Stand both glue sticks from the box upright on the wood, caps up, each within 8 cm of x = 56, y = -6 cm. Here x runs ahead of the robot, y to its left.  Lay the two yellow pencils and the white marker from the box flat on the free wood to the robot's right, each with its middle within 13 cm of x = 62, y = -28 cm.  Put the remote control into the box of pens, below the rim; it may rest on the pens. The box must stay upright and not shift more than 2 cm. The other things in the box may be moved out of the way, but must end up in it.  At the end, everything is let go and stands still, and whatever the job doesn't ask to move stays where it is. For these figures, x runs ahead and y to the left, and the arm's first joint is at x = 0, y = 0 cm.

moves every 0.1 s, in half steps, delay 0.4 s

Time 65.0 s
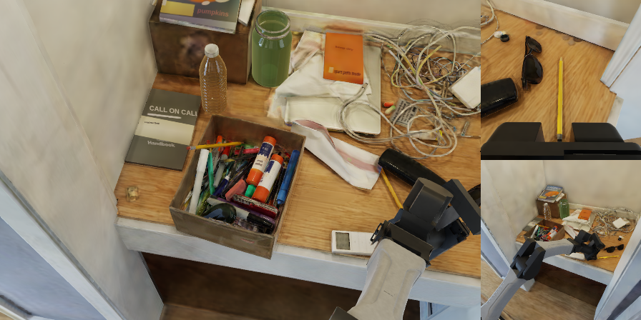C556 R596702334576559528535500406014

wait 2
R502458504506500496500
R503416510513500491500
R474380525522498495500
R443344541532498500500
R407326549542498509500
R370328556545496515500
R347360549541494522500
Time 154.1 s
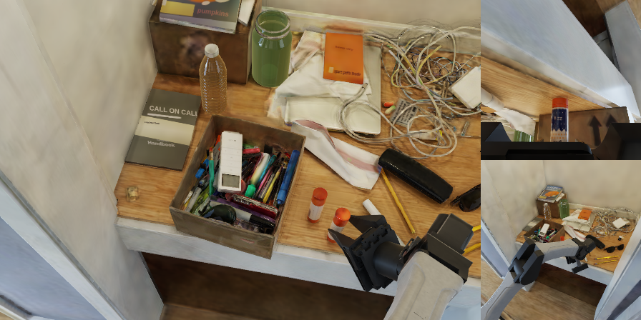C556 R546689338459572555420501440048

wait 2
R500466500506500496500
R502430502511500491500
R504392504519500485500
R504354504525500479500
R517328489528506476500
R524324471528508476500
R537362448519514483500
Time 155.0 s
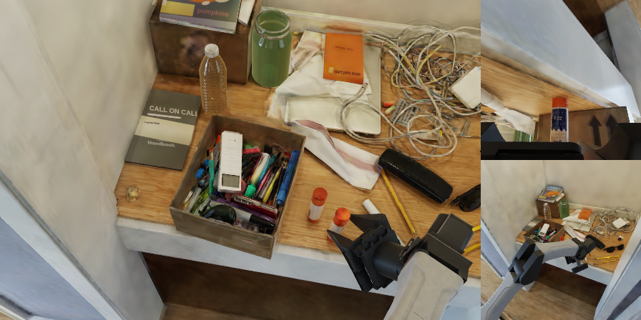C556 R546688338459572556420501440050

R550410431511520491500
R548454433502518496500
R539476444500516498500
R522476461500510498500
R510470469500508496500
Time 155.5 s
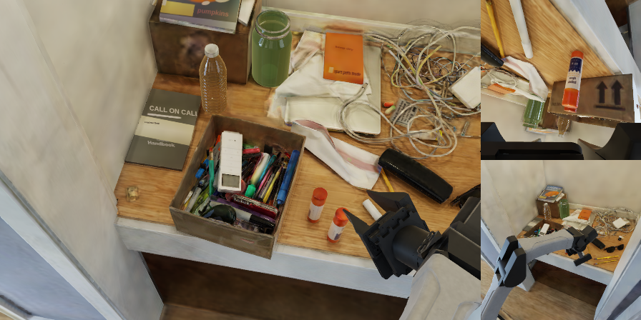C556 R550663336469568567419519444050

R501462478502504494500
R495464482502504494500
R497466482502504496500
R497470482
R499472484
